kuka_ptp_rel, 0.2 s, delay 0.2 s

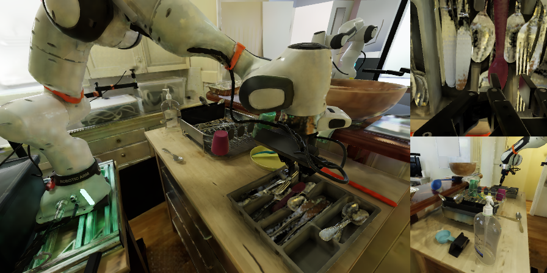R joints -33 34 -6 -93 16 135 -52, 588 -430 96, 19 1 -98, -6 100 0, 24. Camera 181 -646 425, 42 80 -44, 87 -49 -6

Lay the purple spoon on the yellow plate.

PTP_REL {A1 0.03, A2 0.65, A3 -0.04, A4 -0.06, A5 -0.59, A6 0.25, A7 -0.02}
GRIP(17.0)
